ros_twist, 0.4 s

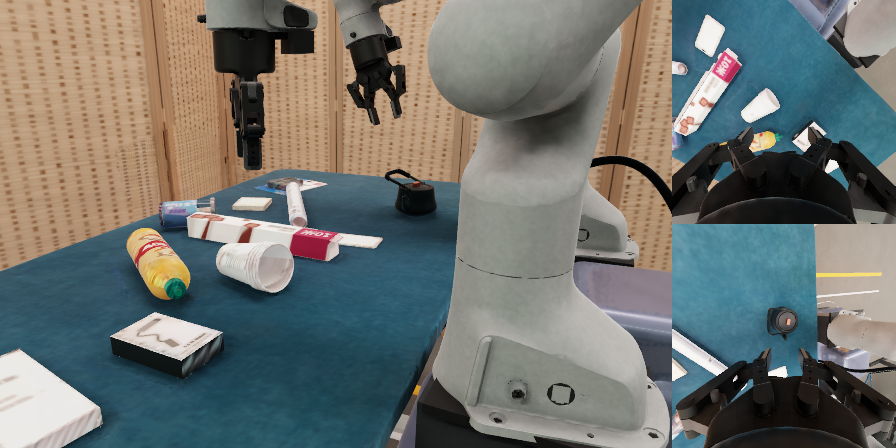R 352 -296 224, -32 4 -95, -94 7 33, 44. L 343 212 210, 2 1 -100, -67 74 -1, 85. Camera -56 749 325, 43 -85 -30, -89 -45 -1

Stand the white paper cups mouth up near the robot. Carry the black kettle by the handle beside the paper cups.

right_twist: {linear: {x: 0.027, y: -0.034, z: -0.067}, angular: {x: 0.02, y: 0.29, z: -0.05}}
right_gripper: {position: 0.044}
left_twist: {linear: {x: 0.012, y: -0.038, z: -0.078}, angular: {x: 0.02, y: 0.01, z: -0.68}}
left_gripper: {position: 0.085}
